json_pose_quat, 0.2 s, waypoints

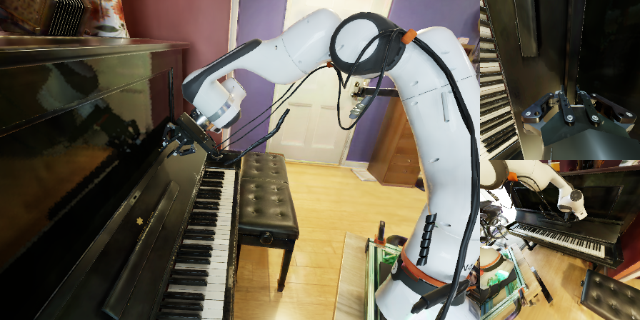R 790 -87 209, 61 29 -73, 67 31 68, 27. Camera 220 555 588, 37 -83 -42, -89 -44 10
{"arm": {"position": [0.790, -0.087, 0.209], "rotation": [0.194, 0.501, 0.784, 0.311], "gripper": 0.027}}

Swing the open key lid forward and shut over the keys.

{"arm": {"position": [0.789, -0.091, 0.211], "rotation": [0.195, 0.503, 0.783, 0.310], "gripper": 0.000}}
